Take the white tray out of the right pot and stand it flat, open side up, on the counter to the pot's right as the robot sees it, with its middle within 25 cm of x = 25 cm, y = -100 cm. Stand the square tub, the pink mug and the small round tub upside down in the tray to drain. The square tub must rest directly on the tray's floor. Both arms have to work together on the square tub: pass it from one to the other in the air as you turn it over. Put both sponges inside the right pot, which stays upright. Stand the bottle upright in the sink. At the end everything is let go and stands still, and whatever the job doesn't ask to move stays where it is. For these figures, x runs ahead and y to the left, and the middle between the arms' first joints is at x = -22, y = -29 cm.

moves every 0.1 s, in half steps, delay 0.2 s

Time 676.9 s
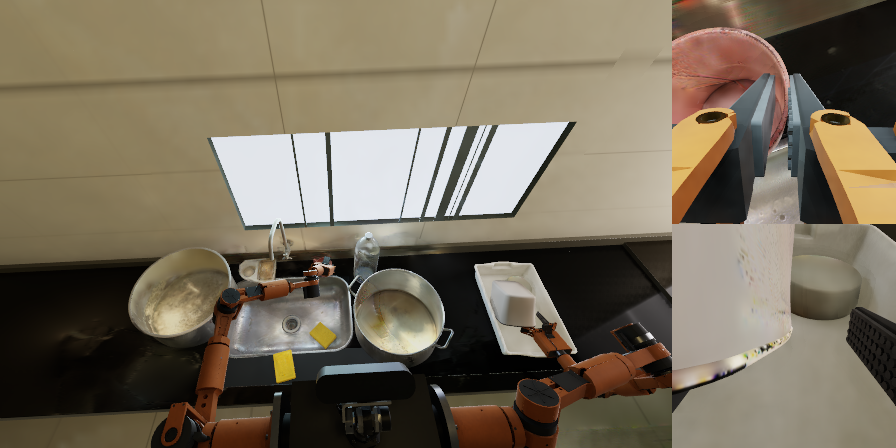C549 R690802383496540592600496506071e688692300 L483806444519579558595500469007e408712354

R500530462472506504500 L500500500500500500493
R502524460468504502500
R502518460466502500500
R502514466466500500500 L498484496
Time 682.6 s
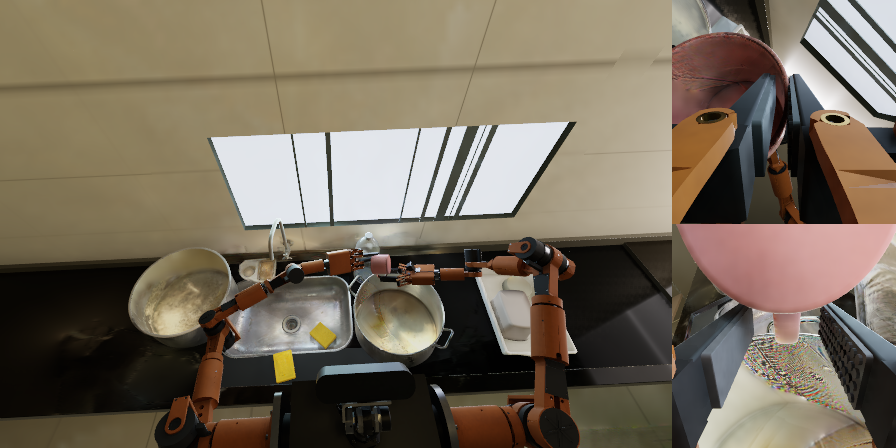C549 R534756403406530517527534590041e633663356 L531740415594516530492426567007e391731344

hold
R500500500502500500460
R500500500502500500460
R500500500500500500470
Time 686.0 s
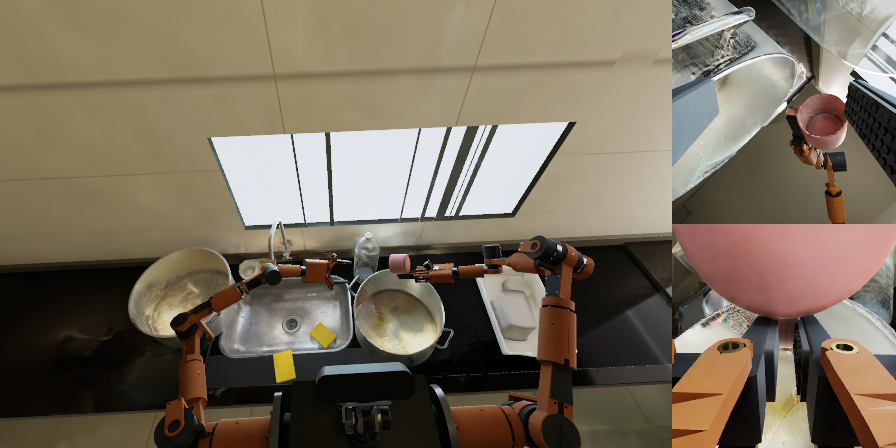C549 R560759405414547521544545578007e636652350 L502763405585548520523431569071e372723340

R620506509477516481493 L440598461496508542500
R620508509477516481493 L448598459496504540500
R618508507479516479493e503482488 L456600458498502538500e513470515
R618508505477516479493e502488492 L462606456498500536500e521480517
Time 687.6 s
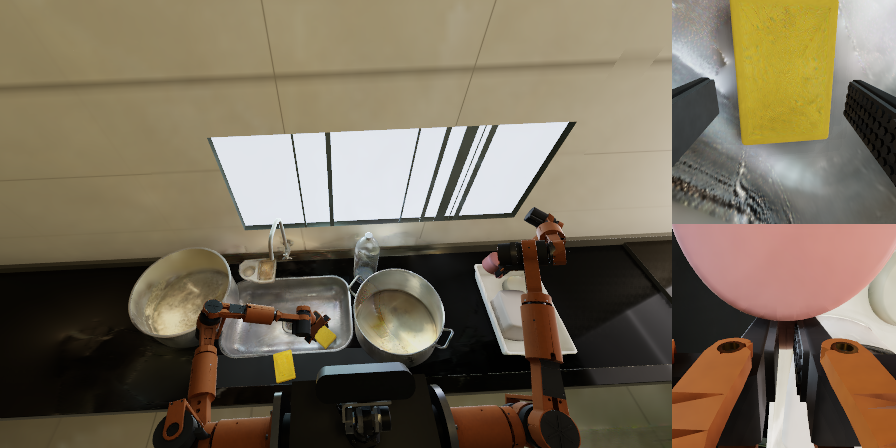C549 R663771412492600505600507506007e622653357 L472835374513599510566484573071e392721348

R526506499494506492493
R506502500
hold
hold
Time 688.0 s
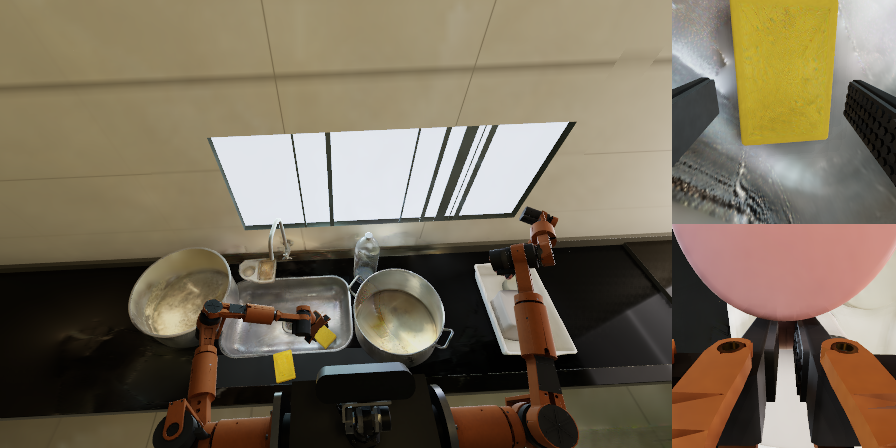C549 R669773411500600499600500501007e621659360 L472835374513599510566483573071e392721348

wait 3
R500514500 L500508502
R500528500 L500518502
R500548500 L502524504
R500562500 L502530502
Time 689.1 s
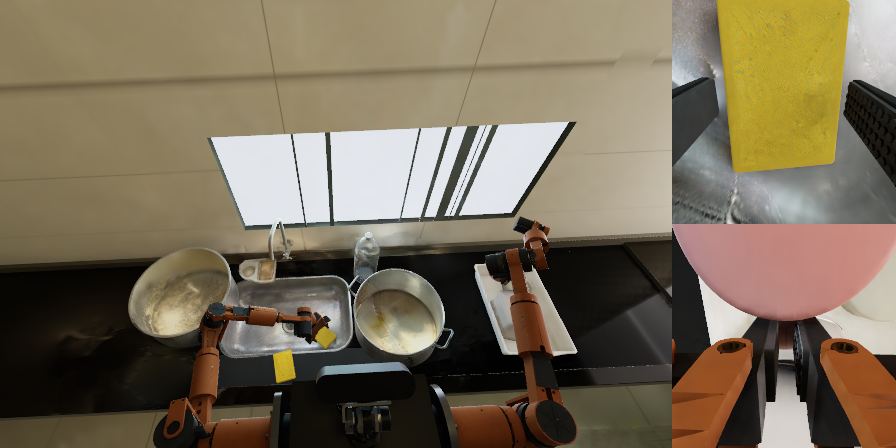C549 R670791412500600500600500502007e623670363 L472843375513599511566483574071e395725348

R500566498 L508510506498500502500
R500556498 L510506509
R500542498 L510508507494500506500
R500532498 L506510504492500508500
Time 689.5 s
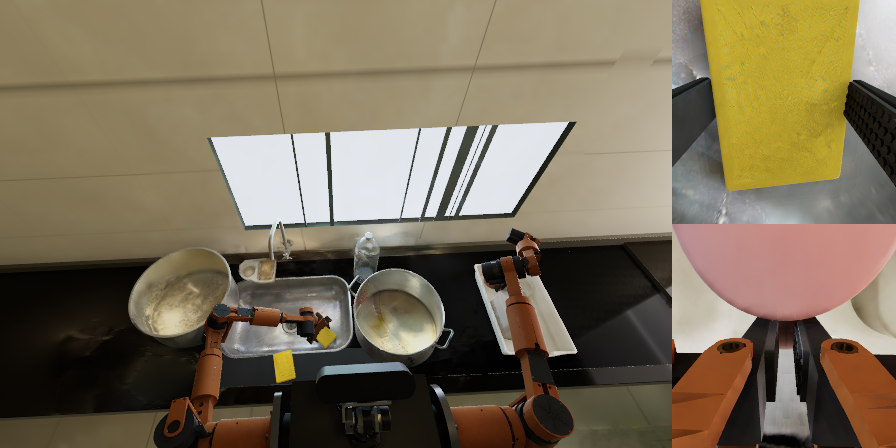C549 R670805412500600500600500502007e624680364 L473845377512599510566484574071e399727348

R500522500 L506512502489500509500
R500516498 L504514502487500509500
R500508498 L504510500492500508500
L504508500494500506500
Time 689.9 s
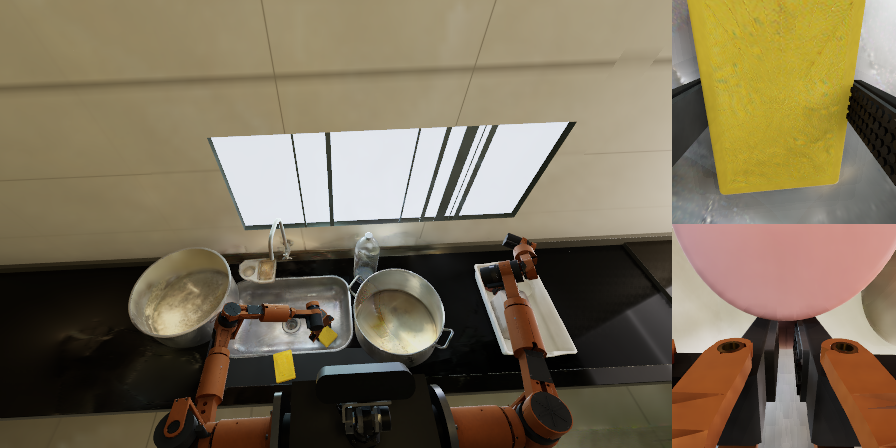C549 R670810412500600500600500502007e625685365 L474848378506600502567495574071e407727349

L502504498
hold
hold
hold
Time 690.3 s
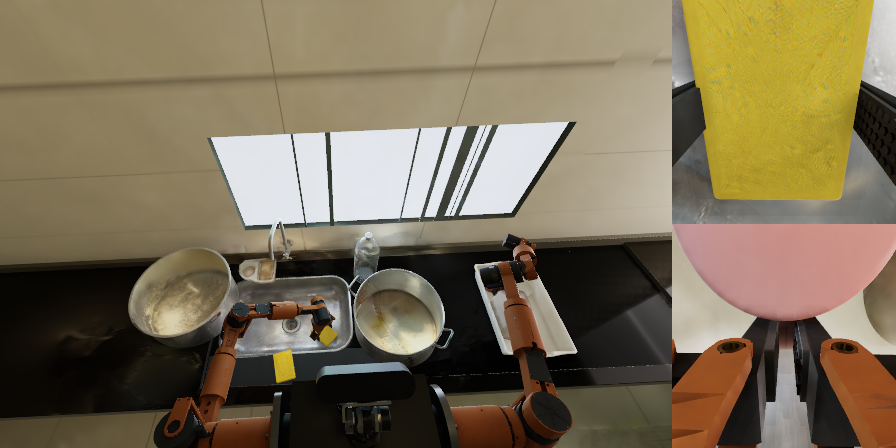C549 R670810411500600499600500502007e625685365 L474849378503600499567499574071e412727349

R500500500500500500521 L500500500500500500487
R500502500500500500521 L500500500500500500487
R500486500500500500518 L500498500500500500490
R500468500500500500505 L500498500500500500495
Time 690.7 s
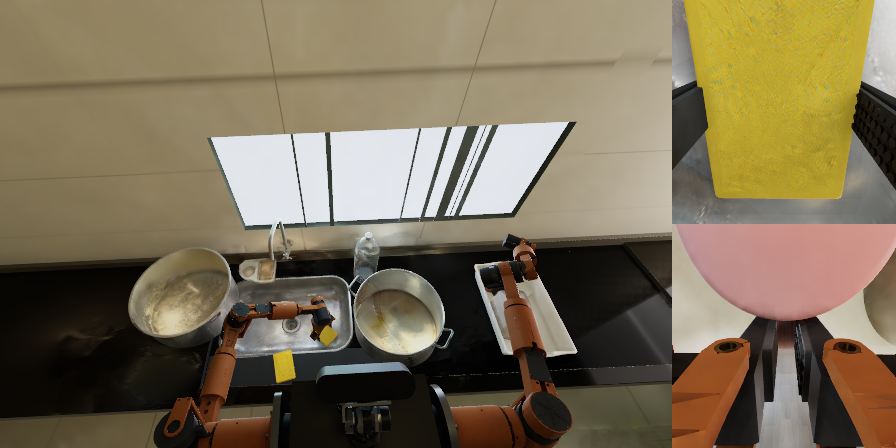C549 R670810412500600500600500502022e625684364 L474849378503600499567499574064e412727349

R500442502 L500490500500500500495
R500422502 L500480502500500500495
R500402502 L502462502502502500505
R500390502 L502446502502506500500
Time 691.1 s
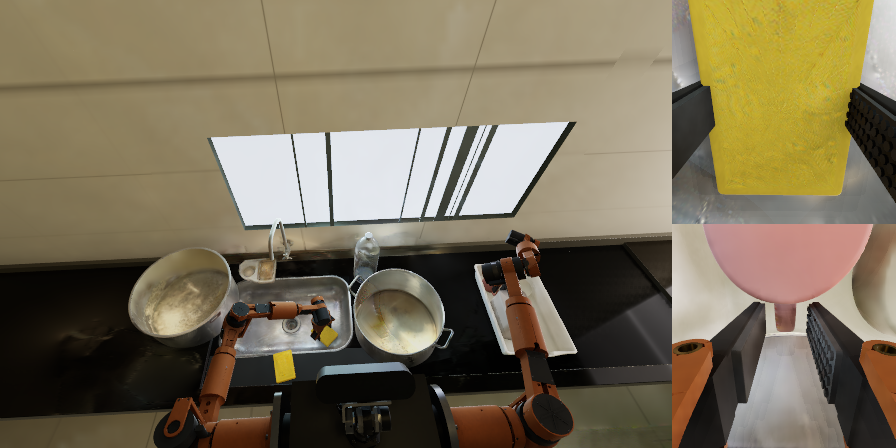C549 R670800411500600500600500501026e624676364 L474847378503600499567499574064e411725350

R484394499504496504500 L508424504504520496500
R468400494506492508500 L511408511508532494500
R443420489509488513500 L519396513510546493500
R421436486513486517500 L523390517515558489500
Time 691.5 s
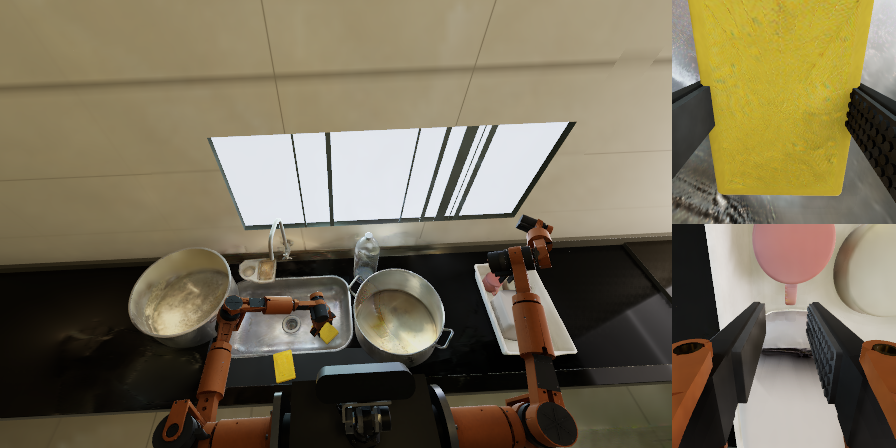C549 R667777411497600502600503504026e621659360 L476832378505600502577495564064e406717352

R399446484515482523500 L525386519517562487500
R385458482517478525500 L525382519517566489500
R385462480519480525500 L527382518517566489500
R383462476517480527500 L527384518517566487500
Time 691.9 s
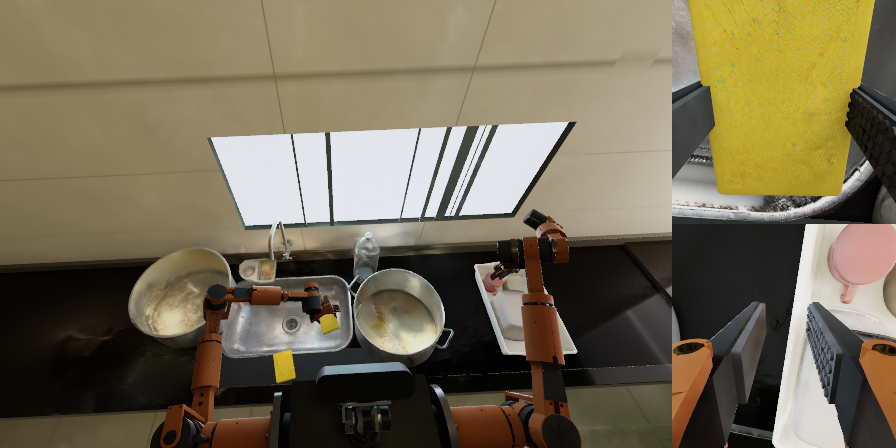C549 R646766406481598510597517520026e619641352 L482808382516598508597483518064e398703354

R383460478517480527500 L529386516517566487500
R387460478519480525500 L533390514519566489500
R385462478517480525500 L550400505523570489500
R385462478513482525500 L564412498527574489500
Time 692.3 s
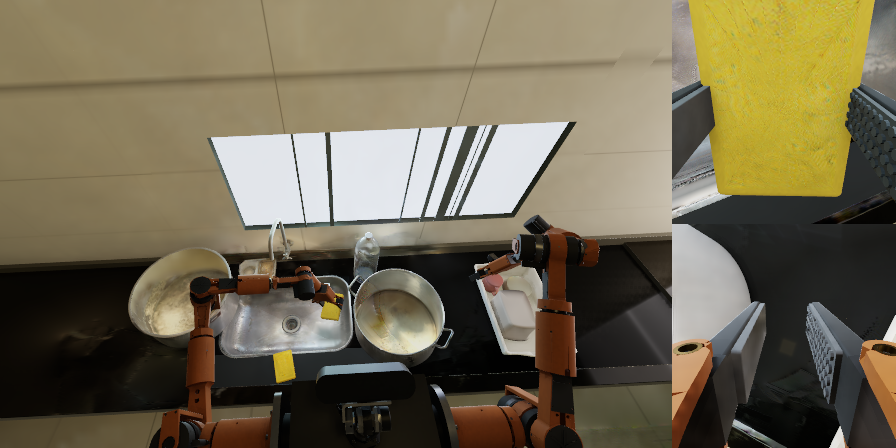C549 R621758401460590517587532538026e621630342 L489783385530595508590475464064e393693354

R385464478503490524500 L579424490533576490500
R385468476495494524500 L593434483537578490500
R385472474485500523500 L591442483535574490500
R383476472475506523500 L585448483533568490500
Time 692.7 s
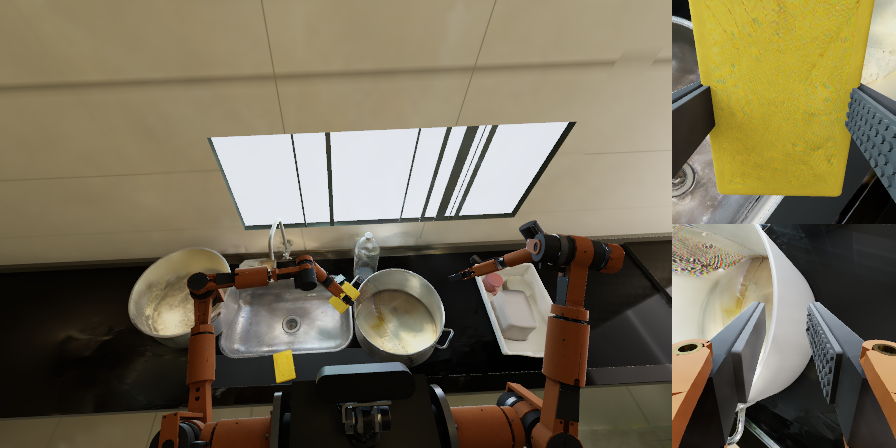C549 R596751395442580516576546547026e622625337 L505767383542590508550484415064e396688354

R379476471473506523500 L567460486525550491500
R383476472473506523500 L547474489516536495500
R384476470473506523500 L522488493508518498500
R384478470473506523500 L504498496
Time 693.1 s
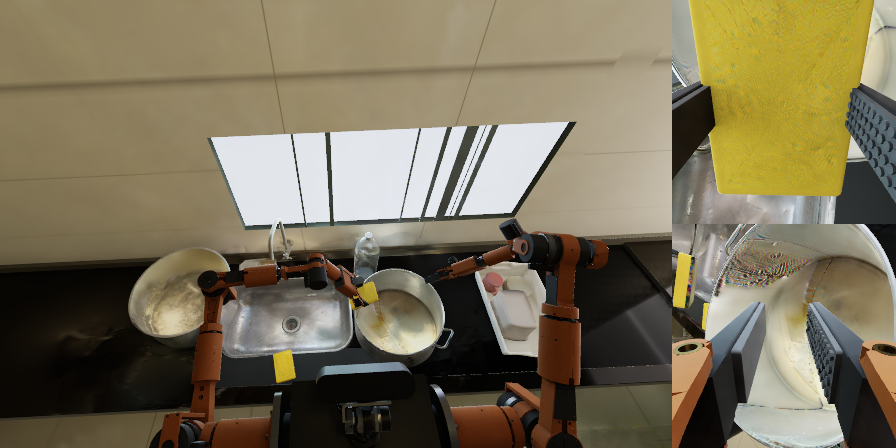C549 R570745390429571505568566531026e615626340 L520758381551586507510501401064e403687355

R393480474475506521500
R401480477477506519500
R425484480481504513500e493510510
R447490485487502509500e500510506
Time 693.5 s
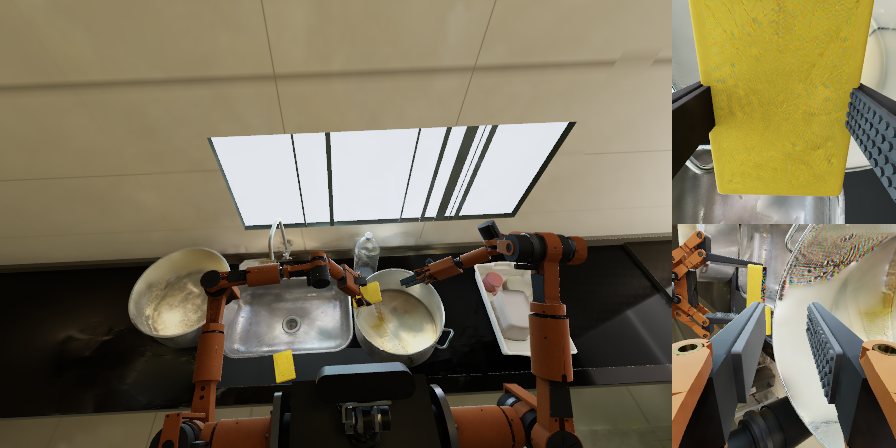C549 R547740384419559496558581513026e610628343 L521757380551586506509502400064e404687355

R472494494494500506500
R494500500
hold
hold
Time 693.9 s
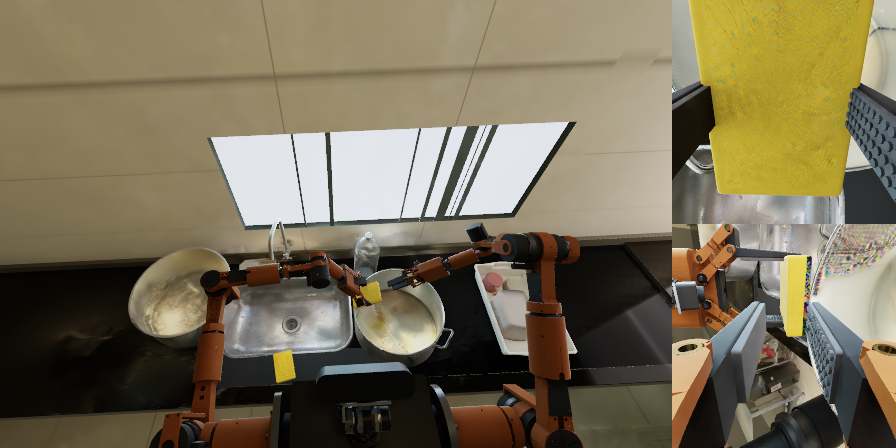C549 R540739382416555493554584507026e609629344 L521757380551586506509502400064e404687355

hold
R498510500500500504521
R494518500497500510521
R486524501497500510515
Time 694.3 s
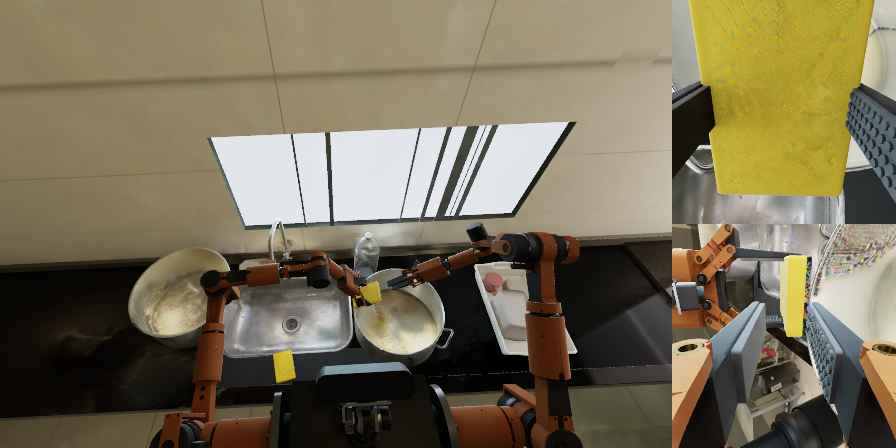C549 R539739381416554492553584508032e609631346 L521757380551586506509502400064e404687355

R476530501497500510500
R466532498497502510500
R458534496498502506500
R458528496
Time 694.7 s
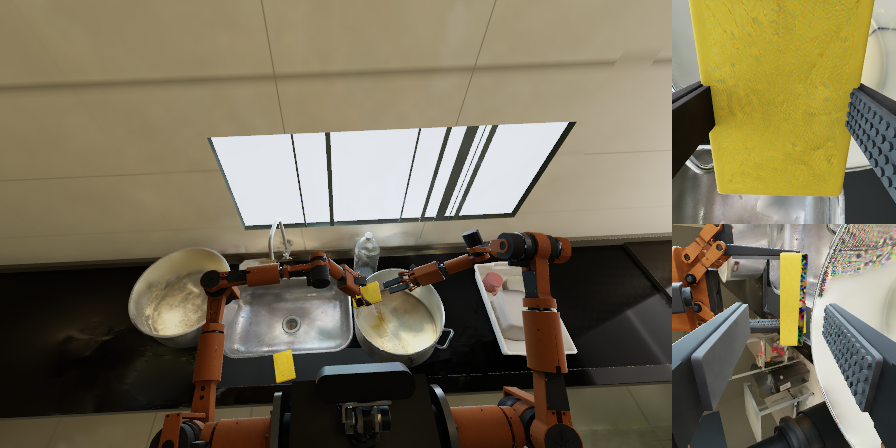C549 R534745381412547492546588506046e611638350 L521757380551586506509502400064e404687355

R462520496
R472514496
R480510499
R490506499
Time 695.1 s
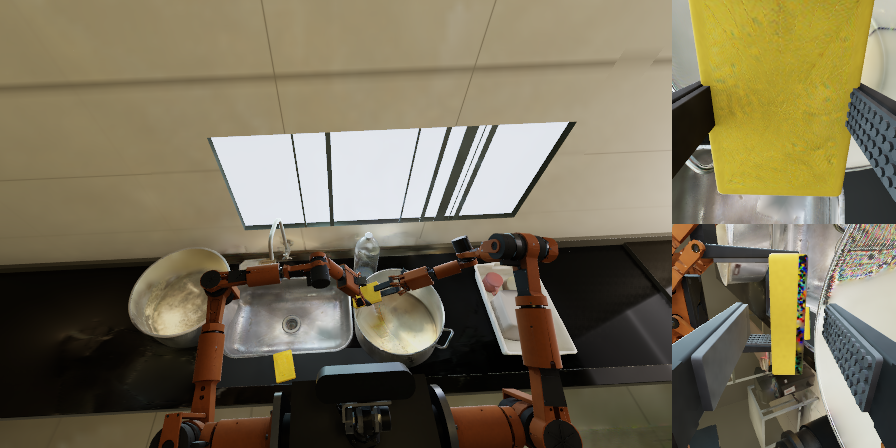C549 R527750381412546492546589505046e609642353 L521757380551586506509502400064e404687355

hold
hold
hold
R500500500500500500463 L500500500500500500514
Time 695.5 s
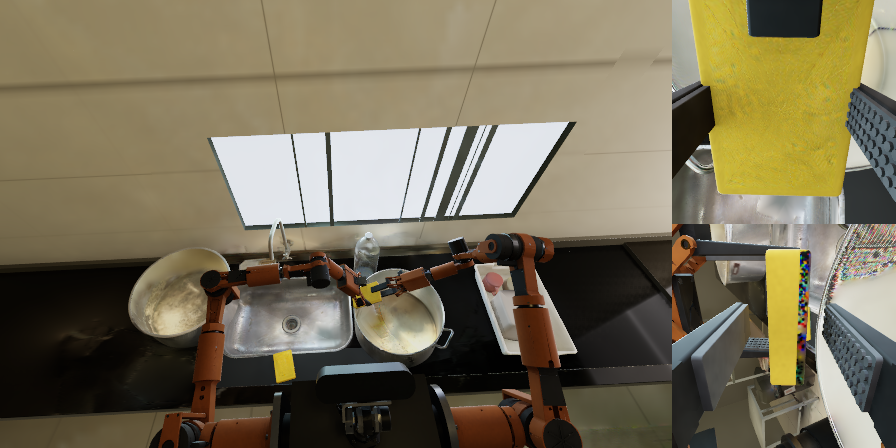C549 R525750380412546492546589505046e608643354 L521757380551586506509502400064e404687355

R500500500500500500463 L500500500500500500508
R500500500500500500473 L500500500500500500506
R500500500500500500493
hold
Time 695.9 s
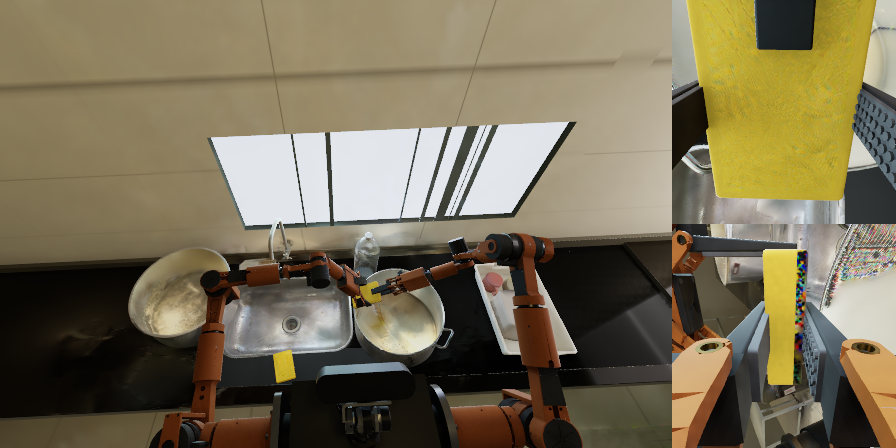C549 R525750380411546492546589505011e608643354 L521757380551586506509502400070e404687355

hold
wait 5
L496490500
L490480499
L478470497
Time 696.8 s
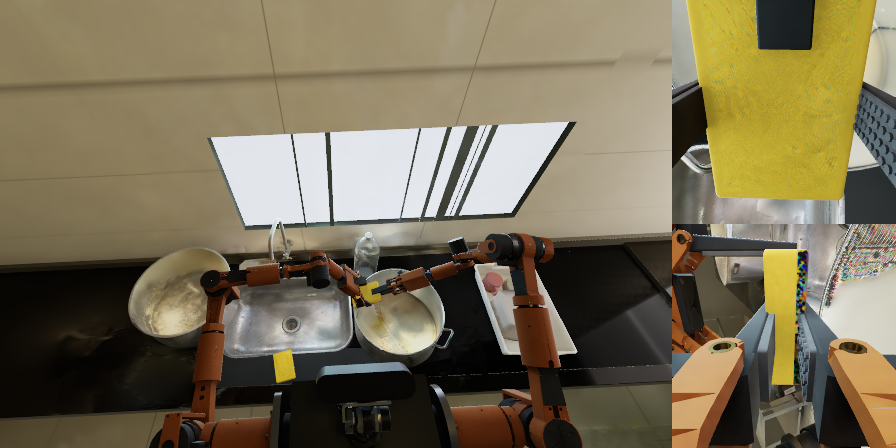C549 R525750381411546492545589505011e608643354 L521757380551586506509501400070e403687355

L470466494498496502500
R518514505500496492500 L456480492490486505500
R538530510503494480500 L443494487484480507500
R553540513506492470500 L425522480473470511500
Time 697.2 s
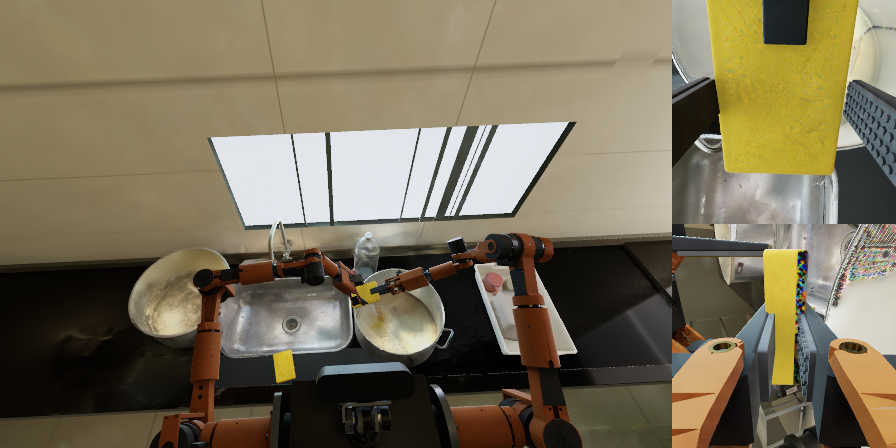C549 R527752381413548491548588505011e606643354 L515750379550587506514498401071e399684354

R569552516506488462500 L415544473465460514500
R561566513504488466500 L412556469463454516500
R547576511504490470500 L410562467461452516500
R522584505503494480500 L410564467461454516500
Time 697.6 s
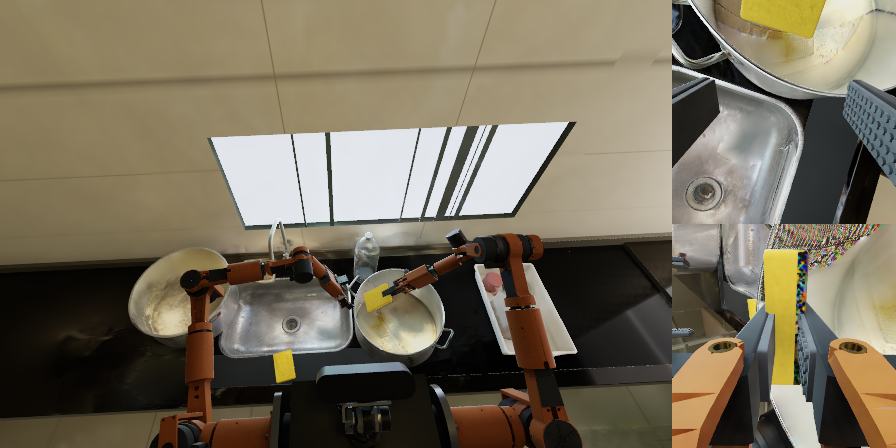C549 R540763385428568488567573513011e598642354 L497758374540591497543478413071e390684353

R498590498501498490500 L410564467461452516500
R486592493 L412564461463454516500
R478590493e510572531 L410564453465454516500
R482576493e515562525 L417562447471456514500
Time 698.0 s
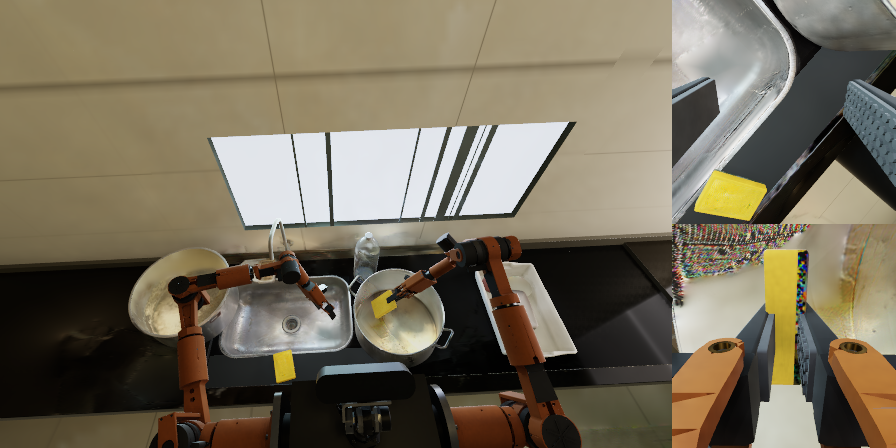C549 R543782385436576487574565516011e593651359 L478772366533593483574464443071e380689349

R486564493 L421562442475460515500
R492542496 L425560438477460515500
R494526498 L424560434479460517500
R496512498 L425558436479462517500
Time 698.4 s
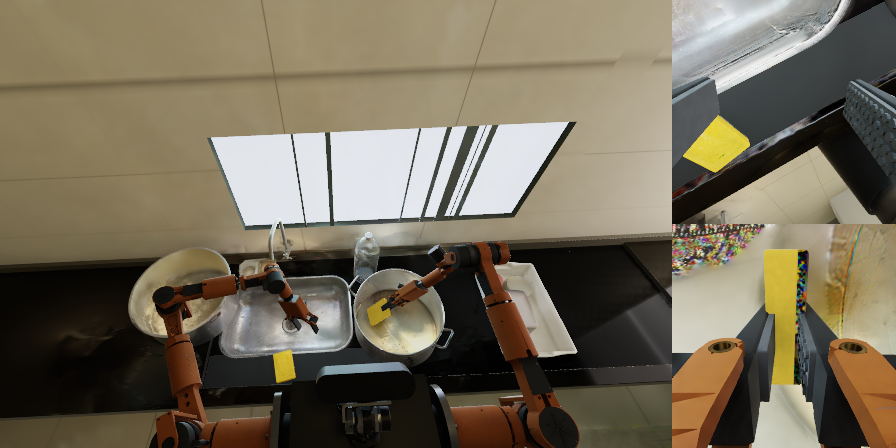C549 R540797384436576486574565515011e594662363 L458787351528592473593467483071e366695343

R498502498 L425560436479460515500
L431556438481464513500
L437550446483468513500
L452536459487476509500
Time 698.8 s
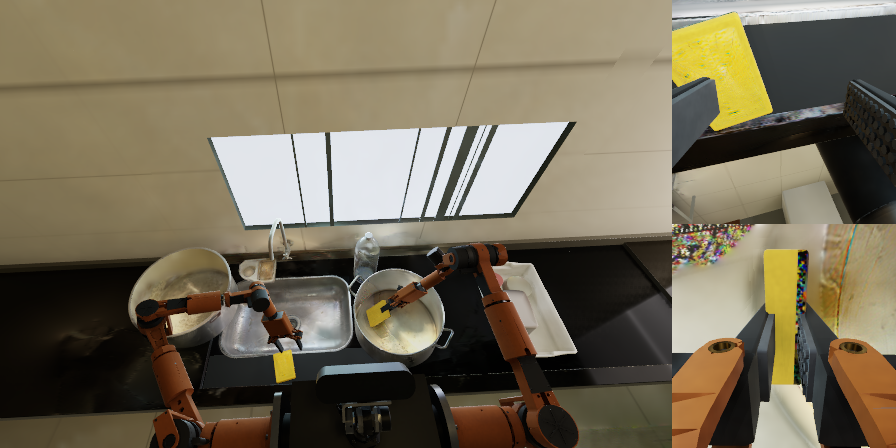C549 R540798384436576487574565515011e594664364 L444798339526591468597477512071e356700336

L468526470492482506500
L483514485496490504500
L496504498
Le500510498
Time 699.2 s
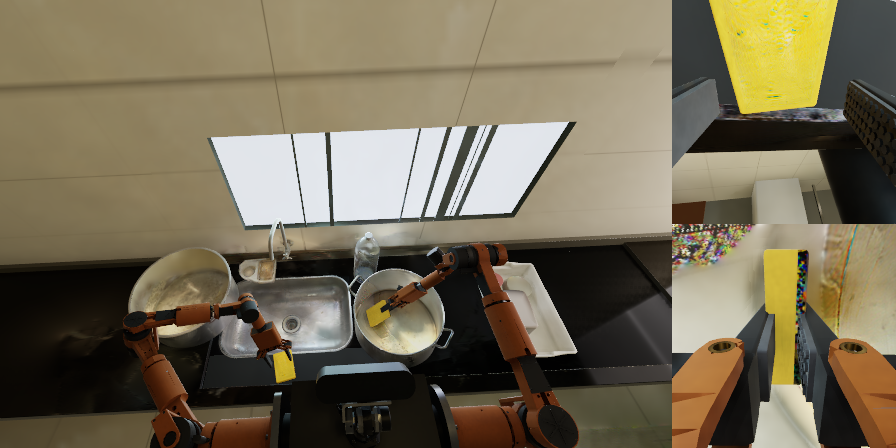C549 R539798384436576487574565515011e594664364 L436805332526590465595483527071e350703330

Le500510498
hold
hold
hold
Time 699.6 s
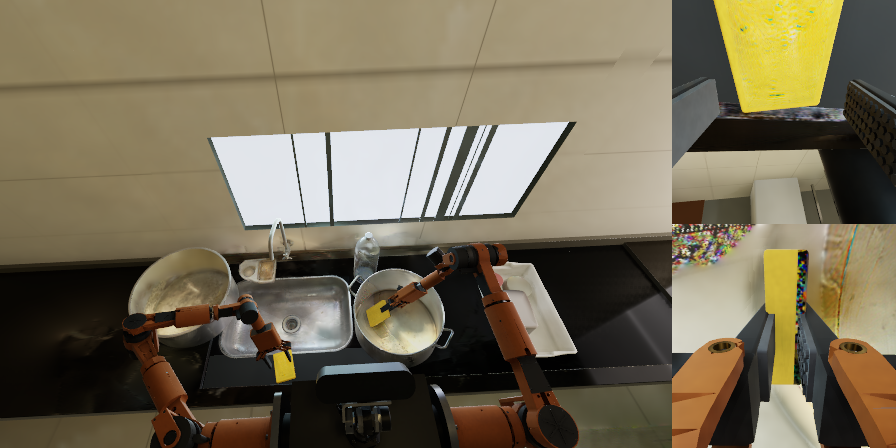C549 R539798384436576487574565515011e594664364 L437804332526590465595483527071e350704329

hold
R500500500500500500532 L500508500
R500500500500500500532 L500518502
R500500500500500500523 L502528502
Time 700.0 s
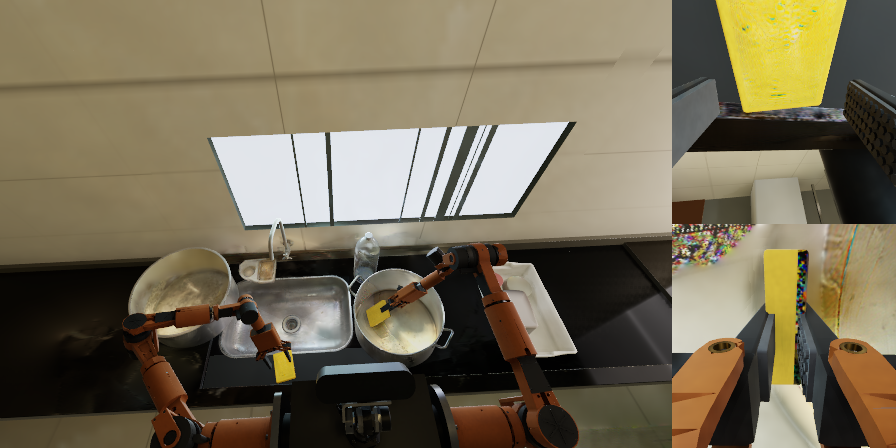C549 R539798384436576487574566515020e594664364 L437805332526590465595483526071e350705330

R500500500500500500507 L502534502
R506486500 L502532500
R514472503 L504530500
R522452507 L508520502e510526503
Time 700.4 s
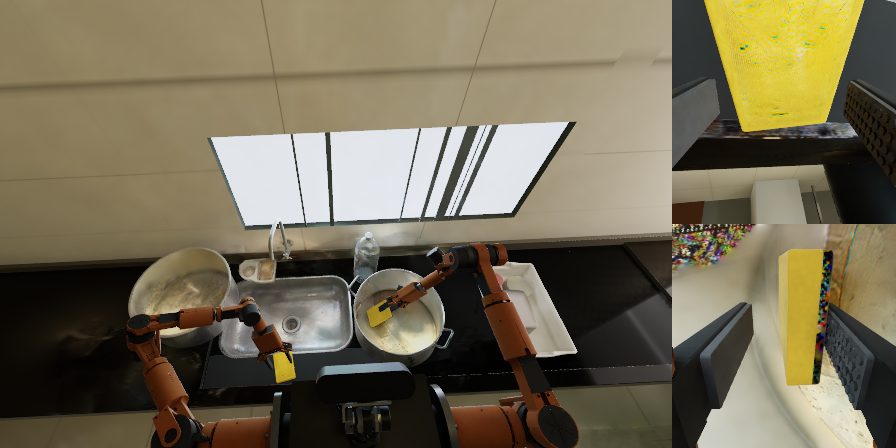C549 R540797384436575486574566515042e594662363 L437811332526590465595483527071e351708330

R530440508 L512512503e512524503
R536430508 L512510503498500506500
R539420510 L512508501495500510500
R538426510 L512510501495500514500
